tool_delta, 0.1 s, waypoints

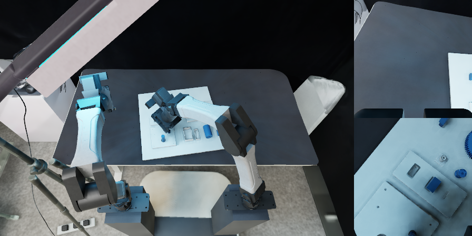R -36 862 507, -29 92 28, 69 0 72, 43. L -286 721 518, -16 70 69, 97 0 23, 0. Camera 917, 0 84 55, 100 0 0

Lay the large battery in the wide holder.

R528500466500504500531 L500500500500499501500
